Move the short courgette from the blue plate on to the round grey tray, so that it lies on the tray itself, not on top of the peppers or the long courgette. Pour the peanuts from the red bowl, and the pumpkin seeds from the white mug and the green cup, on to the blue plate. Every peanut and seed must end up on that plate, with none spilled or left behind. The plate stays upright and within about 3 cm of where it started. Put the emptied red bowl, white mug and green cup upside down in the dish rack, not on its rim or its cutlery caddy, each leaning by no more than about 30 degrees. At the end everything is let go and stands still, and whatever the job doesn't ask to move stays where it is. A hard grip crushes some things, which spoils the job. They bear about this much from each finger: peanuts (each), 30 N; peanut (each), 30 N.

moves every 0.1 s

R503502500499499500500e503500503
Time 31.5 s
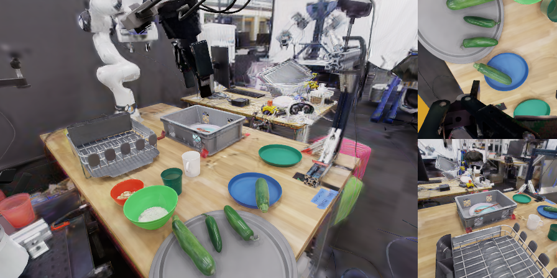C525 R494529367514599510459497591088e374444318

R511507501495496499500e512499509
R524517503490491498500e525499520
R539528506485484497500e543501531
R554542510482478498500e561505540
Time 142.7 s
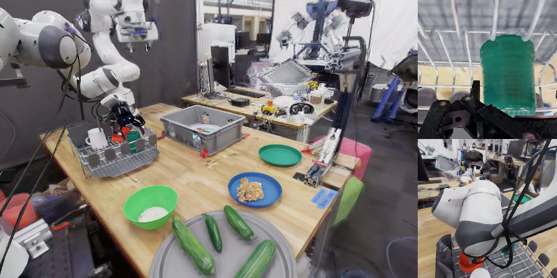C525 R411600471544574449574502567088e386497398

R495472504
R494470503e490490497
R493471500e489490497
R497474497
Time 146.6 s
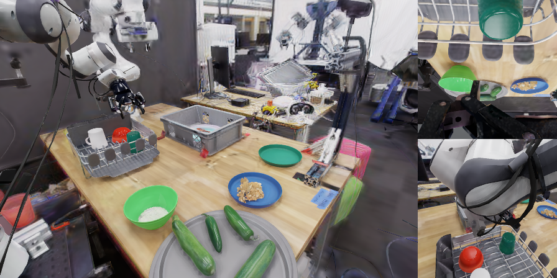C525 R417574467545573448574502567088e385483391

done
